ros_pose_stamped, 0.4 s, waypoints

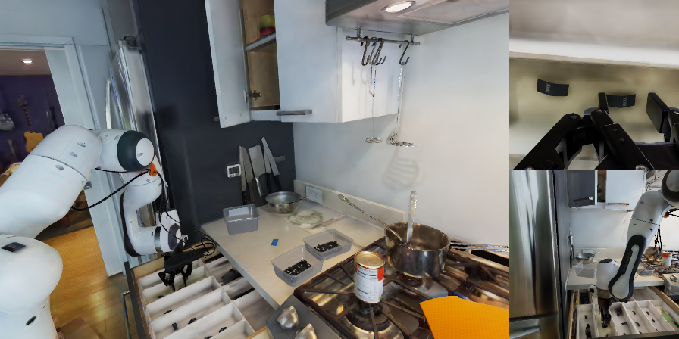R 470 271 -125, -1 -1 -100, -96 27 1, 43. Camera 6 -579 580, 75 62 -25, 62 -78 -9
pose: {position: {x: 0.4696, y: 0.2711, z: -0.1246}, orientation: {x: 0.604, y: -0.797, z: -0.002, w: 0.008}}
gripper: {position: 0.0434}

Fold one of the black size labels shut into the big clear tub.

pose: {position: {x: 0.4731, y: 0.2741, z: -0.1437}, orientation: {x: 0.606, y: -0.796, z: -0.003, w: 0.002}}
gripper: {position: 0.0439}
